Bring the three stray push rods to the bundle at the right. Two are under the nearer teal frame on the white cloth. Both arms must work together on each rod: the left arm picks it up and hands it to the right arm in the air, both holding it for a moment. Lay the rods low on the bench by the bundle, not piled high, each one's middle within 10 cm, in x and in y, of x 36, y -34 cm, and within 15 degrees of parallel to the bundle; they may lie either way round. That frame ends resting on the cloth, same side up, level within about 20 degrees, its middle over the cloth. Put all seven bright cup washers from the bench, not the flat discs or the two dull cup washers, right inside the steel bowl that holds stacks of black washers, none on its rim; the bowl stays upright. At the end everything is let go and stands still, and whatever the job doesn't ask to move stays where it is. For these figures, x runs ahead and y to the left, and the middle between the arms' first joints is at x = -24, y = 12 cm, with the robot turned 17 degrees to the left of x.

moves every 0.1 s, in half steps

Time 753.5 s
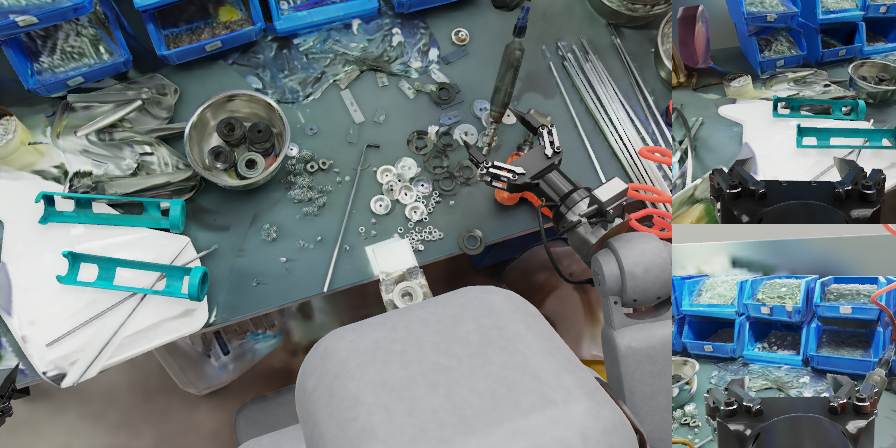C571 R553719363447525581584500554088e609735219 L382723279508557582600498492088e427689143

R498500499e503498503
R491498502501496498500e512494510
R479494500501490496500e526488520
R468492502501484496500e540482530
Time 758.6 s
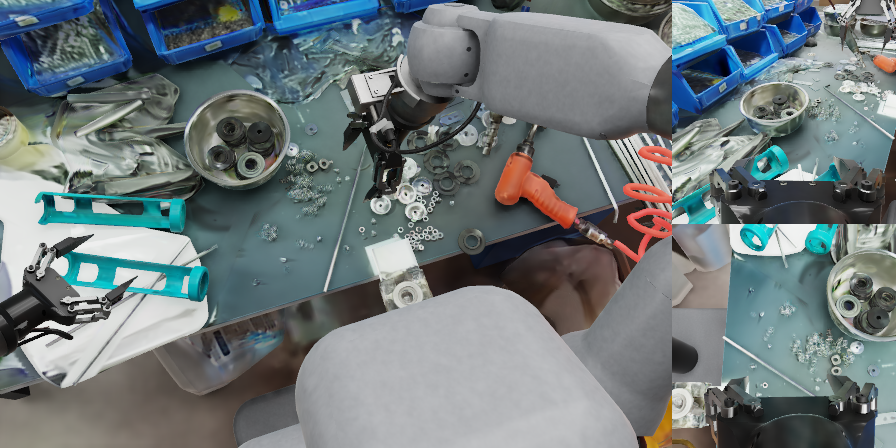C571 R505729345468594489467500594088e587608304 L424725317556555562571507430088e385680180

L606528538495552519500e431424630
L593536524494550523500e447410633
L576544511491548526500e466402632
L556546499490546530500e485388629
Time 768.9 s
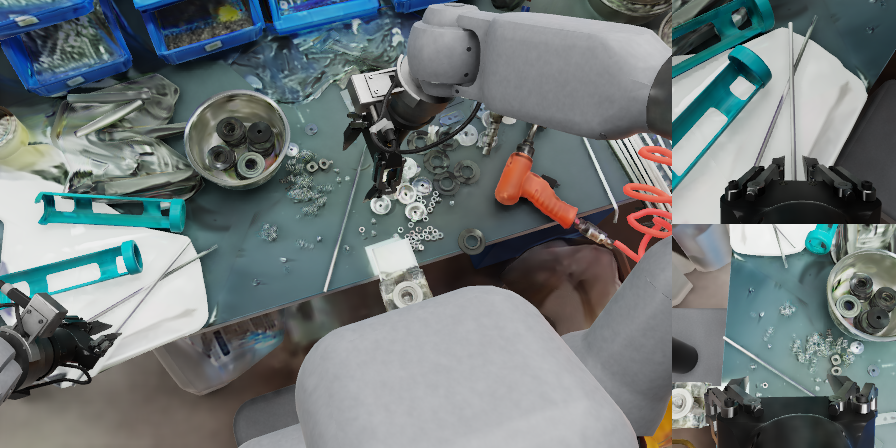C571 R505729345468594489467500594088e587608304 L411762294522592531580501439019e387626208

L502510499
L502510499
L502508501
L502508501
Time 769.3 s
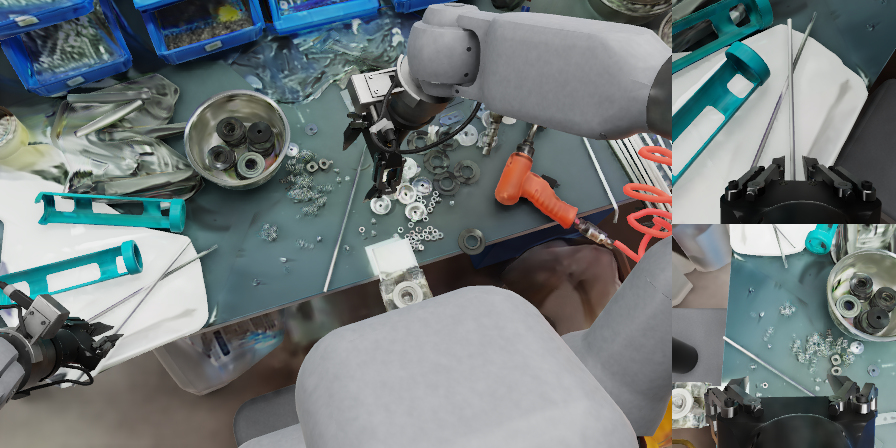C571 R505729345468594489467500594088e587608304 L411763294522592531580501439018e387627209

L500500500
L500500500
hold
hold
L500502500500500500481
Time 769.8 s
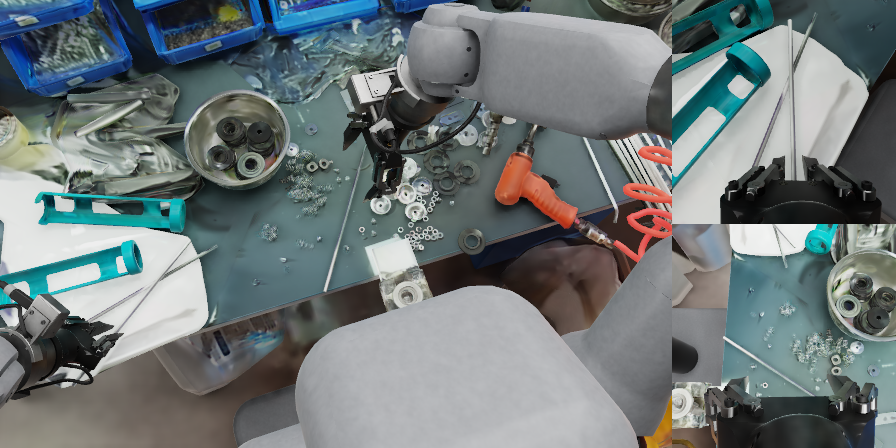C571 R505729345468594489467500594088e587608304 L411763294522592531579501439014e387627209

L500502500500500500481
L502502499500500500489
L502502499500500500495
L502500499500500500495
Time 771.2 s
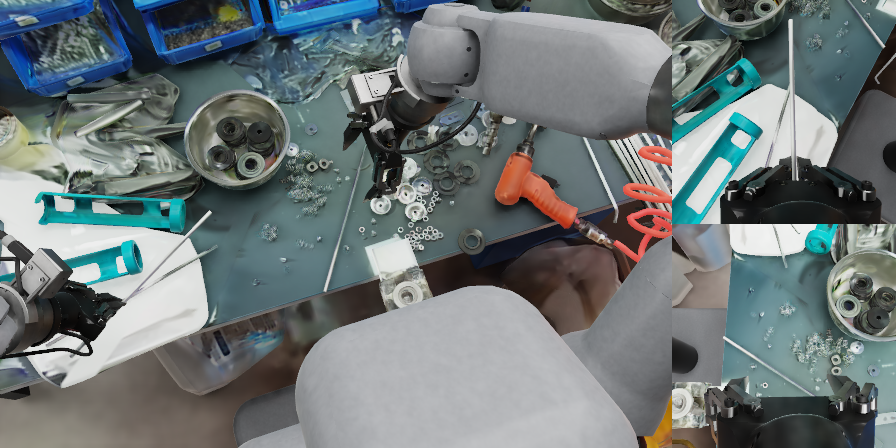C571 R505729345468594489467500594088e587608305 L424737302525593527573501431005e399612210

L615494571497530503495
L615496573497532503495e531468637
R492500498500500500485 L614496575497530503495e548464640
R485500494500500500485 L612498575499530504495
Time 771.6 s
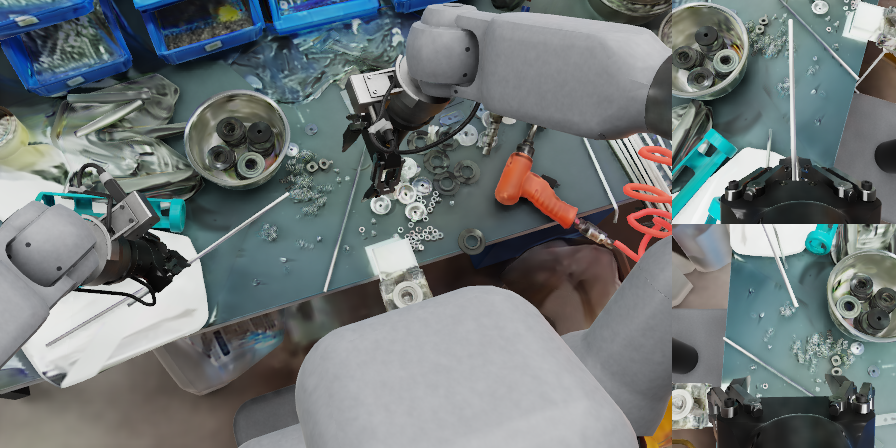C571 R505729344468594489467500595080e587607305 L447737316528594519557500418005e404608236

R479500492500500500472 L613498573499530504495
R477500492501500498480 L614498575499530502495
R478500490501500498470 L607498571499528502495
R478500490500500500479 L598496566499526502495e574498593
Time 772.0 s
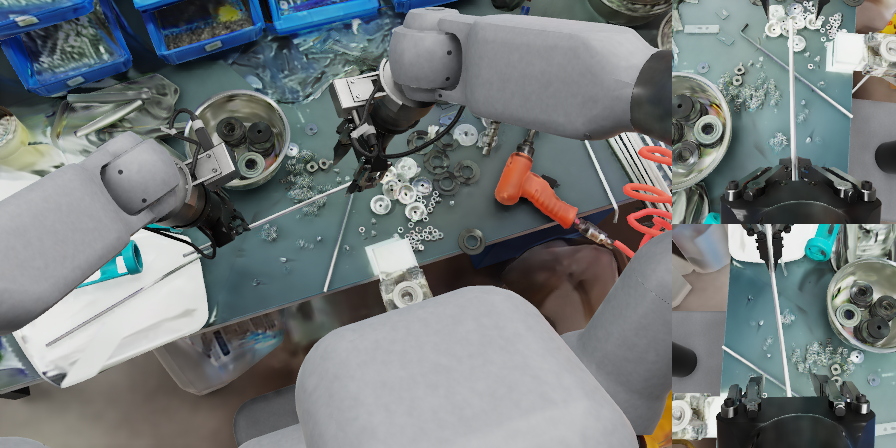C571 R500729343469594489468500595047e584607305 L468737330529595512539500408005e415607257

R480500490500500500473 L572496549499518502495e555500563
R480500490500500500482 L544496535501510502495
R487502494500500500489 L520498516
R497502497 L509498507
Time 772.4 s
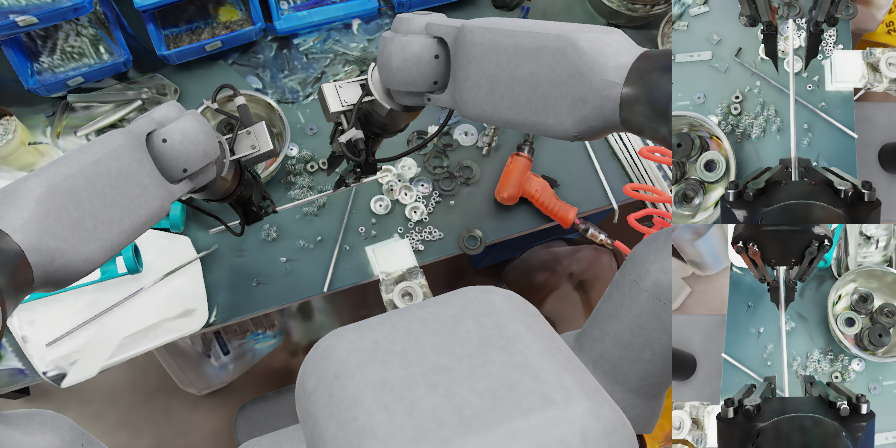C571 R497729342469594489468500595025e582606306 L476736335528595510533501406005e422607265

hold
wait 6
R496510499
R492520498
R490532493
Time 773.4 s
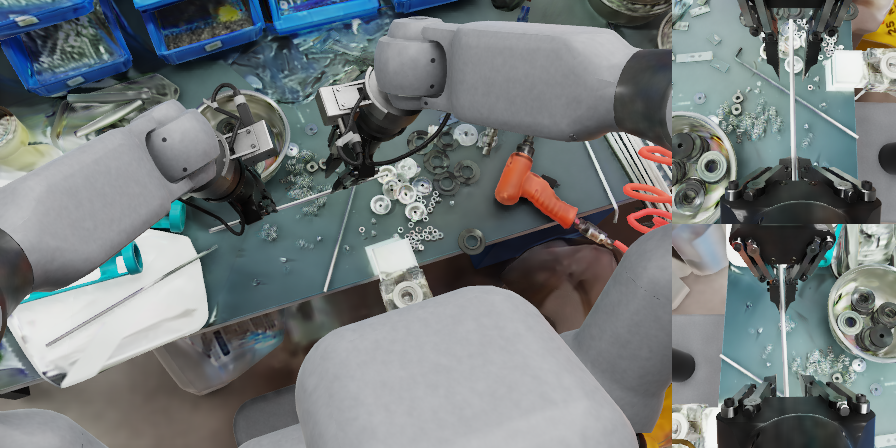C571 R496731342469594490468500595024e581607307 L476736335528595511533501406005e422607266

R488536490499498502500
R488534490499498502494
R491528493498498499494
R495514496498498499477
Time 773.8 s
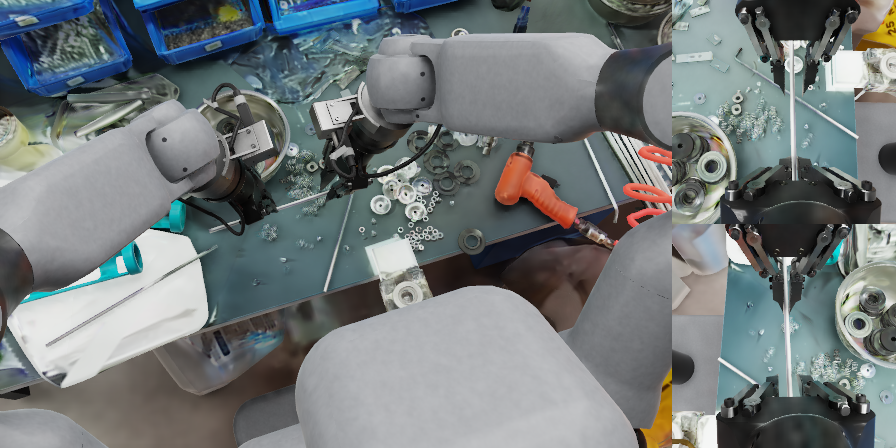C571 R494737340469594489467500594015e579609311 L476736335529595511533501406005e422607266

R498504501500500500480
R499500502502500501490
R499500502500500500495
R499500502500500500495
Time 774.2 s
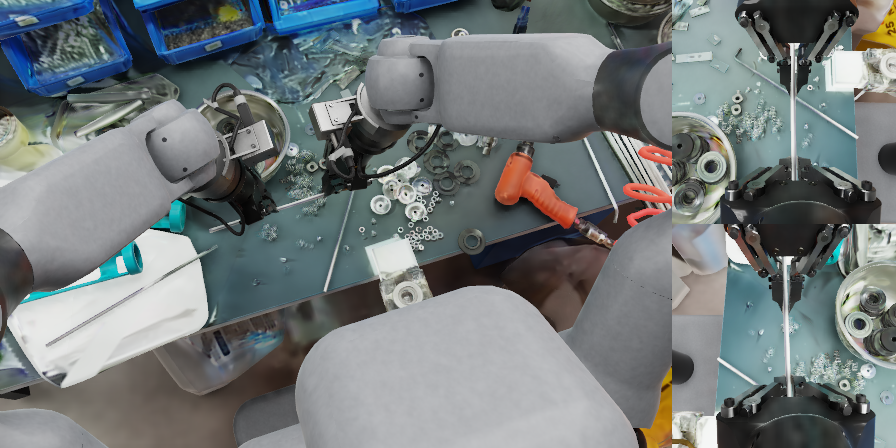C571 R494737340469594489467500594005e578610311 L476736335529595511533501406006e422607266

R499500502500500500495
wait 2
L500500500500500500514
L500500500500500500513
L500500500500500500511
hold
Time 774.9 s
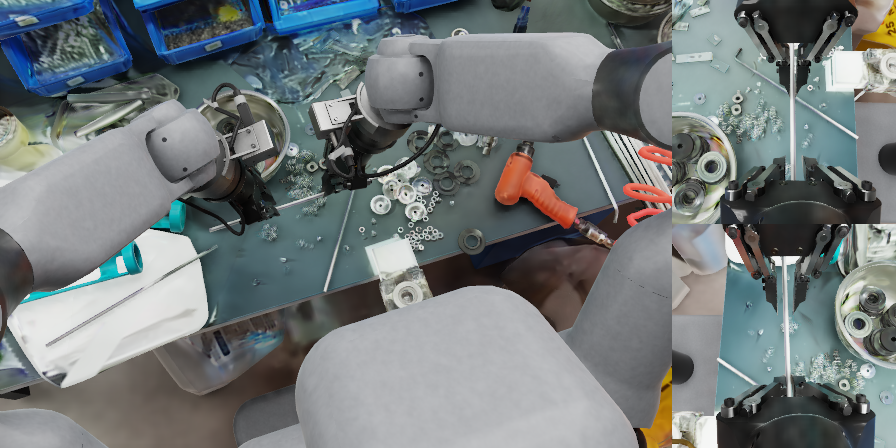C571 R494737341469594489467500594005e578610311 L476736335529595511533501406017e422607265

hold
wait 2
L497484497
L491468495
R512498503501504502495 L458454486500498500500
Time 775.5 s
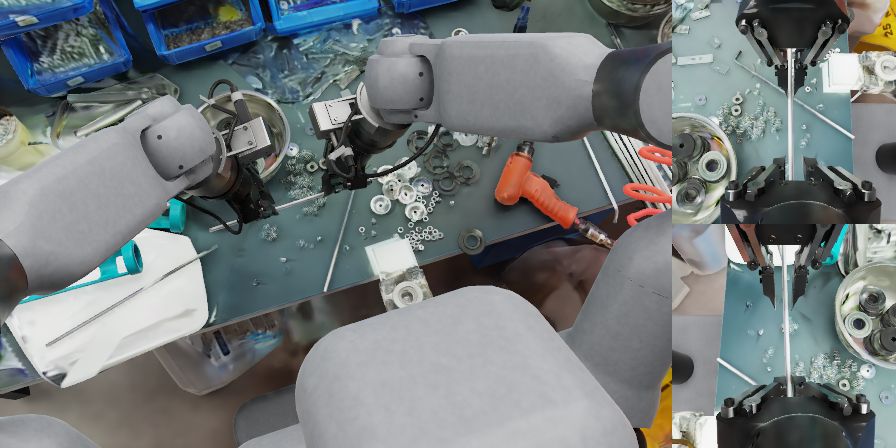C571 R494737341468594489467500595005e580610310 L475732334529595510533500405017e420606262

R525496507501510504495 L429452472500494500500
R560494515504522507495 L400480458502488499500
R583492521506534510495 L386510446502488499500
R610490522508542510495 L380526438499486498500
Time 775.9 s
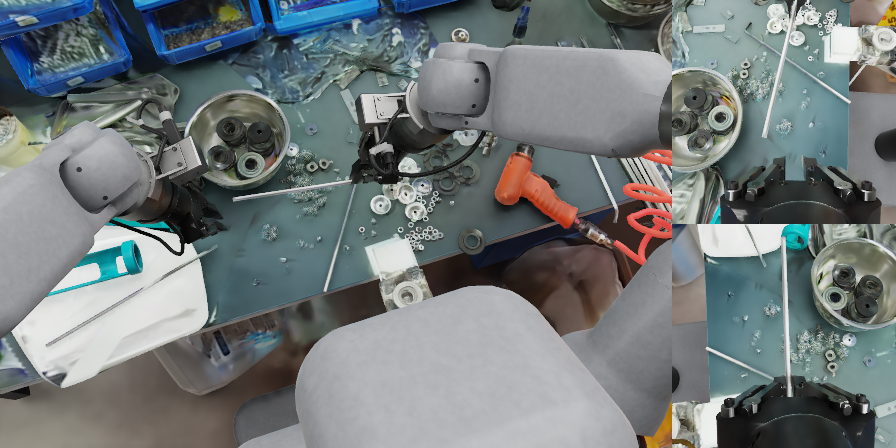C571 R507736346462592500486494599005e595611303 L455730326529595513539501408017e410605246

R620488523509546513495 L384524439499486498500
R626486524511548513495 L384524441501486498500
R624486526511548511495 L384524439501486498500
R621488527514548508495 L387528442499486498500
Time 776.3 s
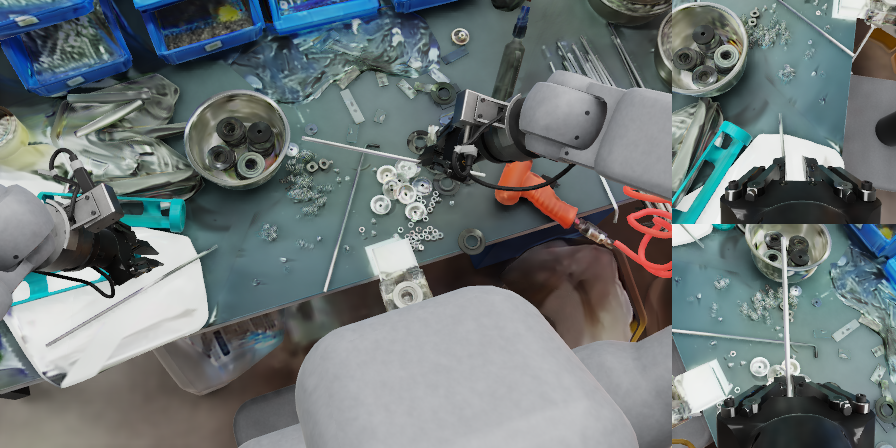C571 R533733353458588523522485596005e618616283 L431735314529594516547501411017e400610231

R623488528514550508495 L391532445499486498500
R620490523513550506495 L405550455501488498500
R617490526513552504495 L421566462501490498500
R614492523512552501495 L446582471501494498500
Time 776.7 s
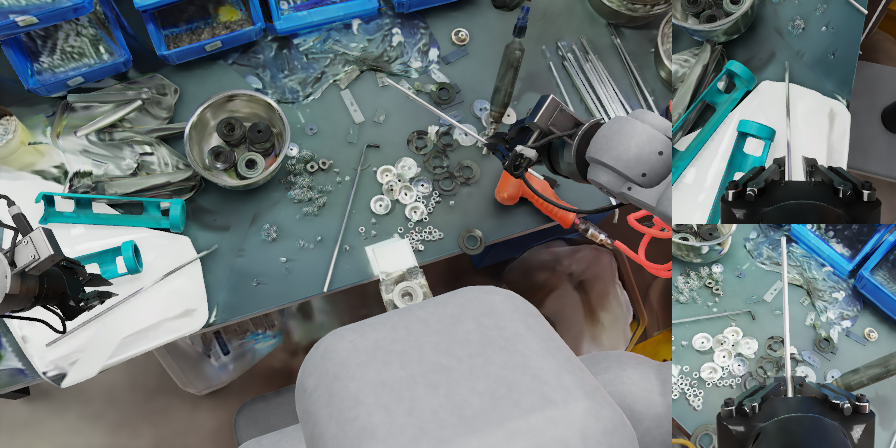C571 R559730360469583547556477579005e625617264 L414745306529594519552501415017e394616223

R612496523513550499495 L462590479
R608498522511550497495 L481572484
R605500519509552496495 L489552489
R603500518510552494495 L495526495
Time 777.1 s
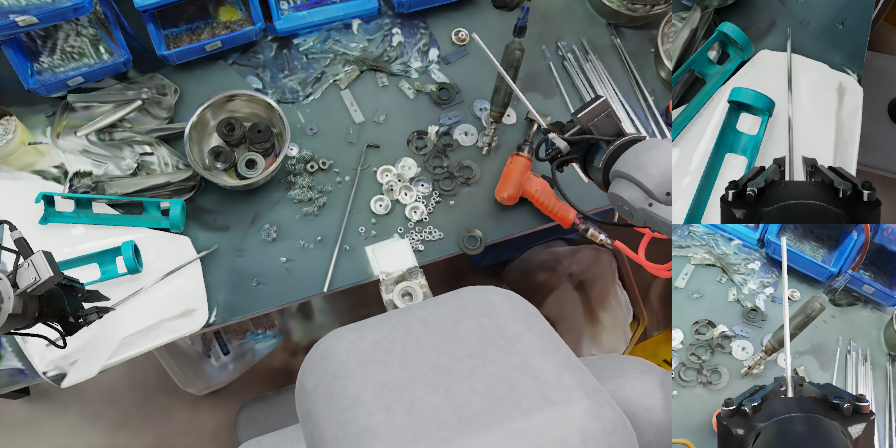C571 R582729366492578562581469550005e625615258 L410758304529594519553500415017e389622226

R603502518508552492495 L499510498
R598520521503544488495
R593538524498536485495
R575560521493522481495
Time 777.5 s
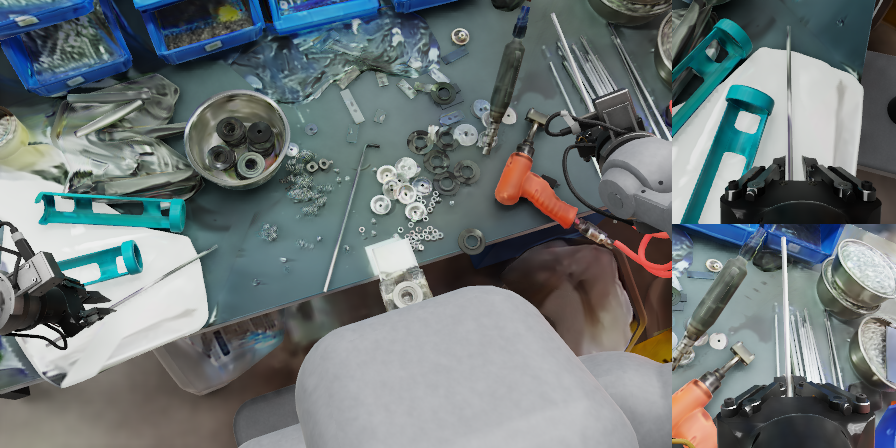C571 R603734371519576562588459523005e626619266 L410759304529594518553500415017e389622226

R555576519489508480495
R543586516486500482495
R541584516486498482495e500542581
R537582515487498480495e494544581
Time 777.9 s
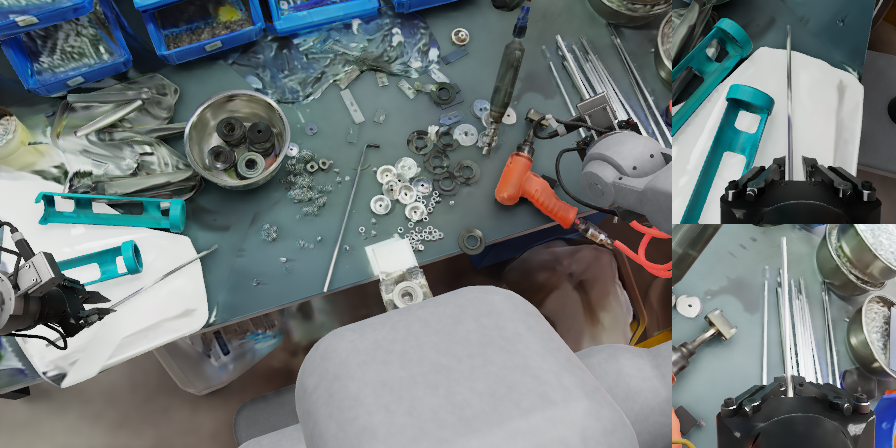C571 R612751374530578555582449526005e628628281 L410759304529594519553500415017e389622227

R537582515487498478495
R526566509490500485495
R519544507494500490495e485518548
R509518507e479494530
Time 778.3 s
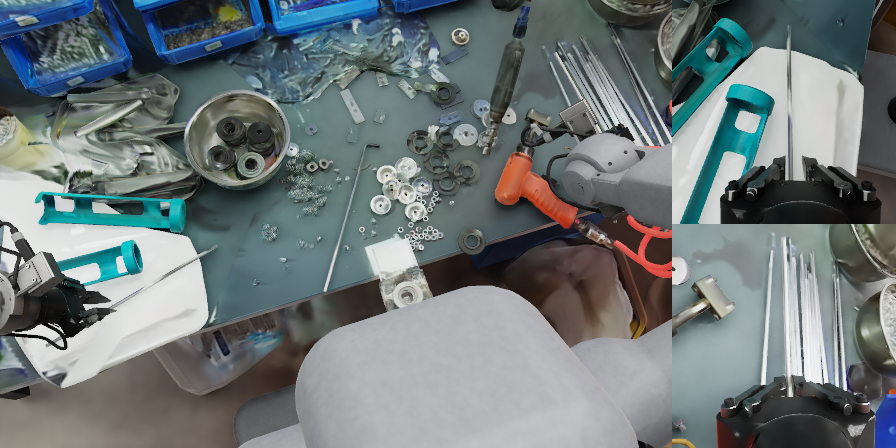C571 R617762376538577551577443529005e627635292 L410759304529594519553500415017e389622227

R504506499
hold
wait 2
R498506499 L500504500
R498508499 L499508502
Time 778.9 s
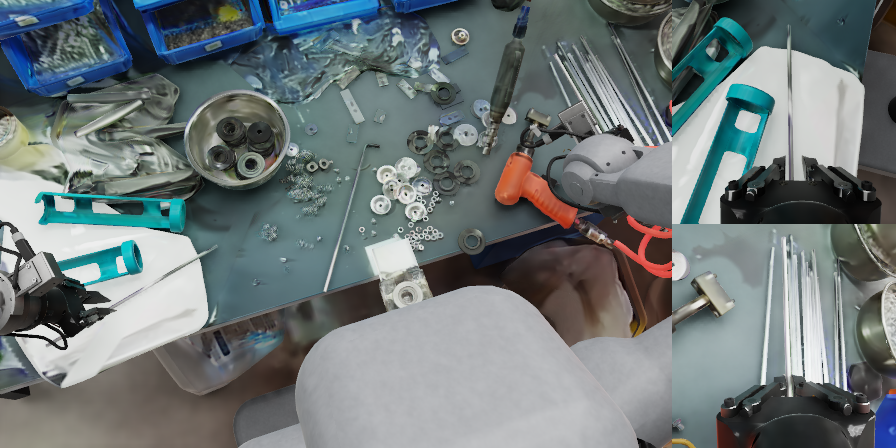C571 R617763376538577550576443530005e626635294 L410759304529594519553500415017e389623227

R500510500e487492515 L499510502
R500508500e483488516 L498508501
R500508500 L499508502
R501510498 L499510502
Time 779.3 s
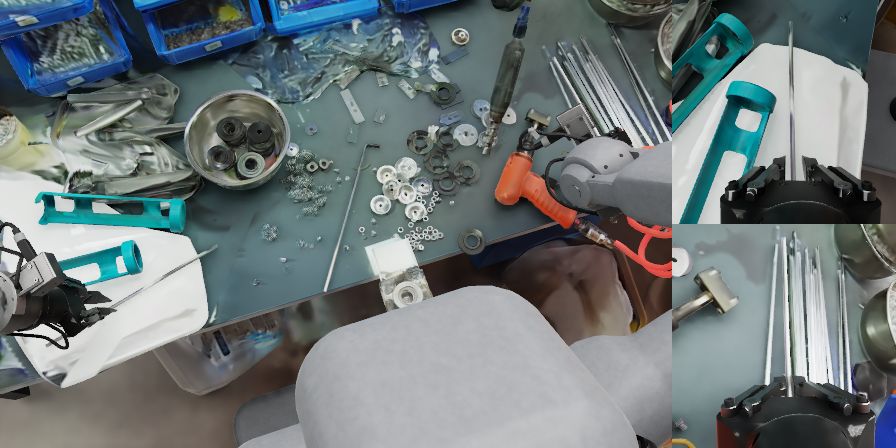C571 R617765376538577550576443530005e624634296 L409761304529594519553501415017e388624228

R500506500 L500508500
R500504500 L501506498
R499504502e489494509 L500506500
R501504502e489494511 L500508500
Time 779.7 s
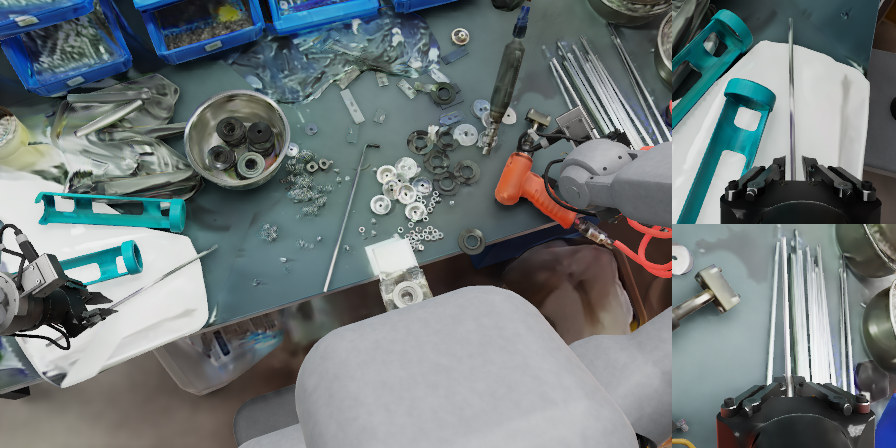C571 R617766376538577551576443530005e623634297 L409762304529594519553500415017e388624229

R500504500 L500508500
L501506498
R500500500 L500500500
hold
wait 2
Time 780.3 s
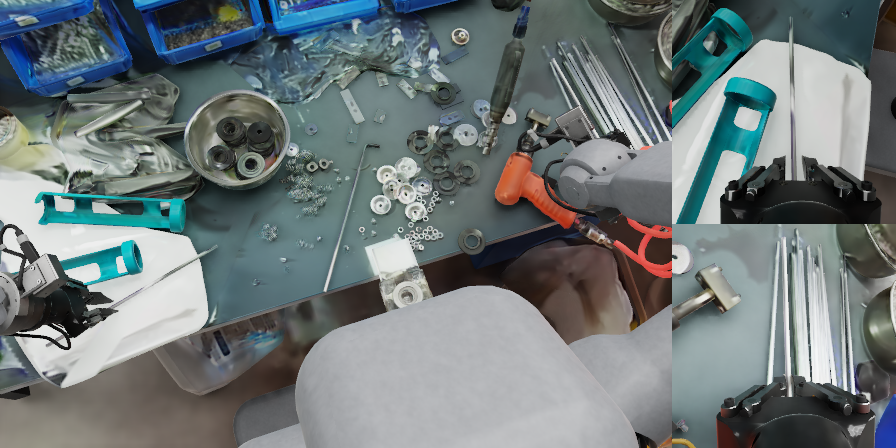C571 R617766376538577551576443530005e623634298 L409763304529594519553501415017e387625229

R500500500500500500514 L500502500500500500482
R500498500500500500509 L500502500500500500482
R500498500500500500506 L501502498500500500490
L501500498500500500495
